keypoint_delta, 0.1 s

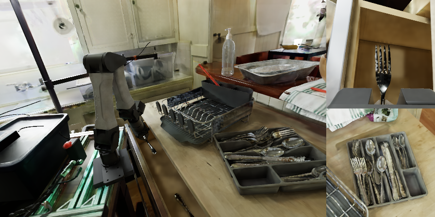R -156 535 734, 0 84 54, 86 -28 43, 7. Camera 444, -5 43 90, 99 11 0

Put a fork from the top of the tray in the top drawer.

R507513502515497506502500499
